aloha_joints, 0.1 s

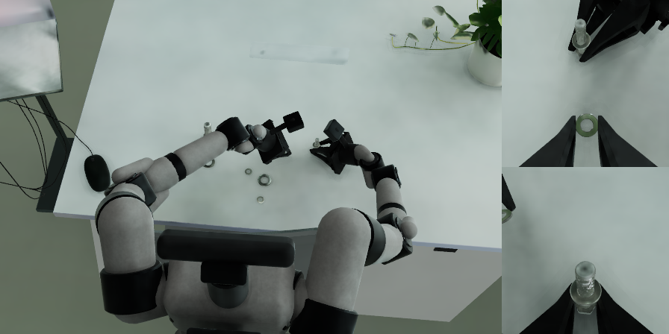R joints -23 25 -20 -50 12 -17 -58, 555 -175 11, 39 80 -46, 90 -44 0, 17. L joints -36 12 -52 -78 15 40 -29, 517 -92 57, 23 -58 -78, -93 -36 -1, 18. Camera -279 -49 1297, 51 3 -86, 6 -100 0
[-0.627, 0.205, -0.903, -1.359, 0.269, 0.690, -0.503, 0.21, -0.397, 0.443, -0.352, -0.878, 0.218, -0.289, -1.016, 0.19]

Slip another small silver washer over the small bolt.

[-0.526, 0.212, -0.834, -1.435, 0.313, 0.579, -0.389, 0.16, -0.397, 0.443, -0.352, -0.878, 0.218, -0.289, -1.016, 0.00]
